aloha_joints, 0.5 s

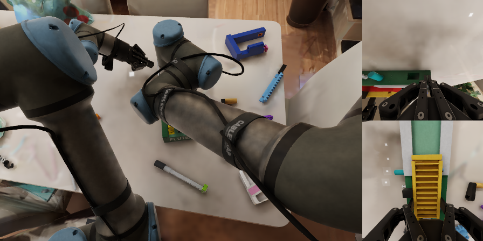R joints -37 -121 -88 -62 93 38, 493 150 76, -3 1 -100, 25 -97 -2, 71. L joints -62 -128 -92 -64 45 -71, 695 301 45, 19 -68 -70, 97 26 0, 6. Camera 84 12 758, 45 15 -88, 16 -98 -8
[-1.087, -2.231, -1.598, -1.124, 0.789, -1.246, 0.06, -0.641, -2.105, -1.539, -1.085, 1.624, 0.662, 0.81]

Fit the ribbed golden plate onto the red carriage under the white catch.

[-1.087, -2.231, -1.598, -1.124, 0.789, -1.246, 0.07, -0.636, -2.093, -1.558, -1.078, 1.626, 0.667, 0.35]
